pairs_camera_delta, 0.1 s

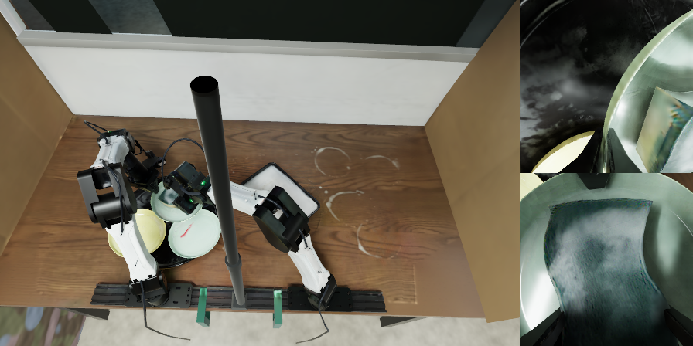R -261 93 996, -52 23 82, 45 -75 49, 59. L -368 61 1021, 29 62 73, 90 8 -43, 3. Camera 987, 3 -55 -84

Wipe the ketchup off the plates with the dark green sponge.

R: position x=-2 y=+6 z=+3 rotation rx=-0.2 ry=+0.4 rz=-0.4 grip=-41 | L: grip=-3
